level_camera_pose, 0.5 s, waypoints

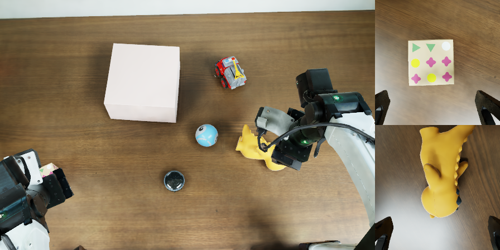R 238 767 258, -15 99 7, 42 0 91, 87. L -323 801 162, -20 89 41, 90 0 43, 85. Camera 895, 1 93 37, 100 -1 0
R560692315485599507542500591087 L419700290480589541590500543085

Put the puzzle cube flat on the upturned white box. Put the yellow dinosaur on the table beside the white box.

R559703315485599507542500591088 L416710295480589541590500544086
